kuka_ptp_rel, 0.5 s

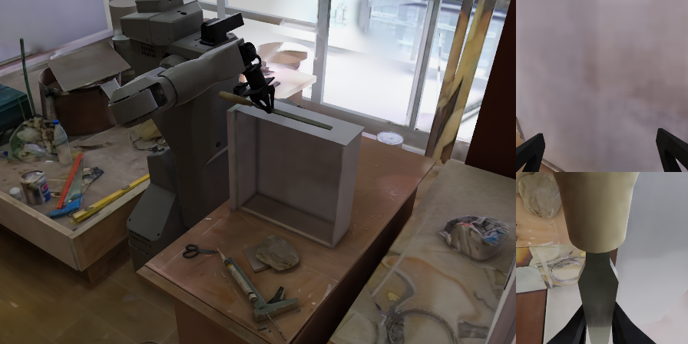R joints -118 -56 91 137 -6 6 80, 381 -70 531, 37 18 -91, -3 98 18, 19. L joints -32 32 10 -127 30 6 50, 367 177 262, 48 -88 -4, -88 -48 0, 89. Camera 1199 -1331 1299, -47 68 -56, 82 57 0

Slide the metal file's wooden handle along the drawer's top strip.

R: PTP_REL {A1 17.06, A2 -1.84, A3 5.10, A4 2.22, A5 21.81, A6 -2.15, A7 -6.79}
R: GRIP(0.0)
L: PTP_REL {A1 -0.04, A2 0.04, A3 -0.09, A4 -0.10, A5 0.02, A6 0.09, A7 -0.14}
L: GRIP(89.9)
